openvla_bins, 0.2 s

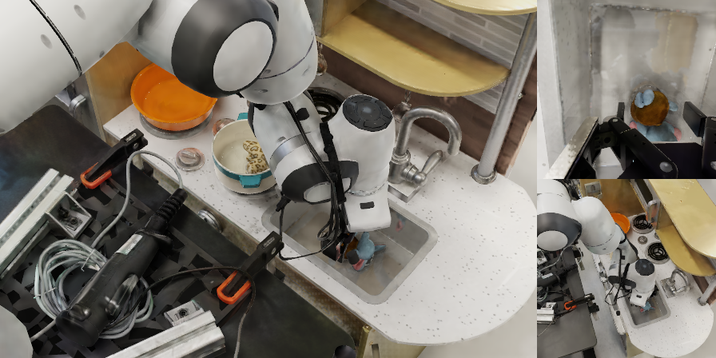R 138 108 1290, 2 58 81, 60 -66 46, 70. Camera 1035, 0 -62 -79

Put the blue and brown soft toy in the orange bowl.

128 128 128 128 127 127 203
